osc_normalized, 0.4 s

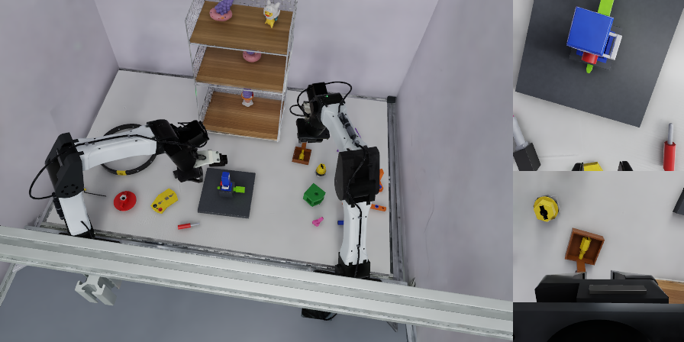R 428 -224 136, 19 22 -96, -25 95 16, 28. L 233 86 139, 11 -25 -96, -95 -30 -3, 21. Camera -390 -180 1202, 53 7 -84, 15 -99 1

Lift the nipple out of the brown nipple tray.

[0.153, 0.028, -0.186, -0.146, 0.115, -0.201, 0.42, 0.009, 0.007, -0.006, 0.008, -0.004, 0.034, 0.56]
